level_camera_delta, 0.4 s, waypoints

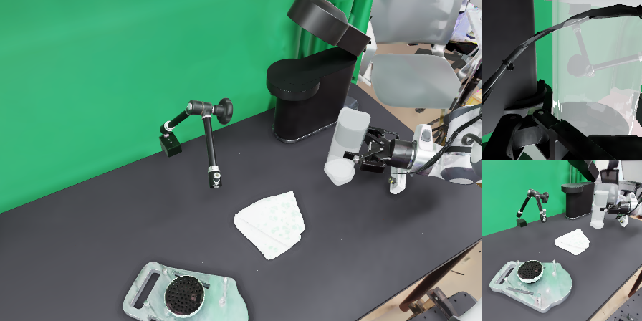R 286 742 690, -96 0 28, -28 0 -96, 77. Camera 871, 0 76 65, 100 0 0

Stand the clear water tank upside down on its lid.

R503506499499500500460
